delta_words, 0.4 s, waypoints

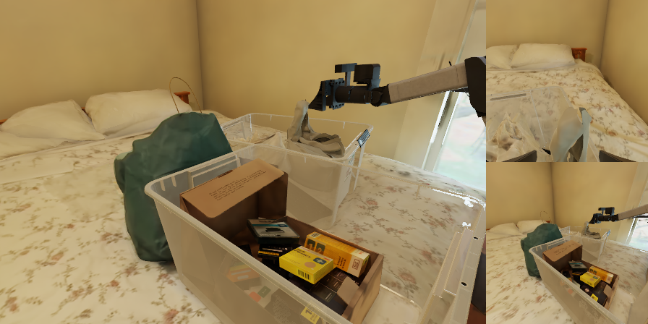R 280 213 977, -63 11 77, 78 -1 63, 74. Camera 449, 0 42 91, 100 0 0

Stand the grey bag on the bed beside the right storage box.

R left 3 down 20 away 12 tipnear 1
